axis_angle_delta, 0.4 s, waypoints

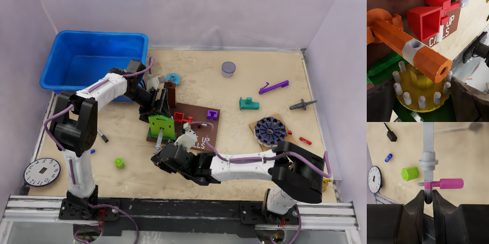R 163 86 95, 59 52 -62, -11 -71 -70, 10. L 310 70 98, -10 -70 -71, -13 -69 71, 70. Camera -158 -1 963, 47 0 -88, 2 -100 2

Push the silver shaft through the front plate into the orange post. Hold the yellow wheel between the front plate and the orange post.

right position: 0.0 0.1 0.1; rotation: -0.46 0.89 -0.02 0.3; gripper: 0.0
left position: 0.0 0.1 -0.5; rotation: 0.18 0.96 -0.19 1.0; gripper: 5.6
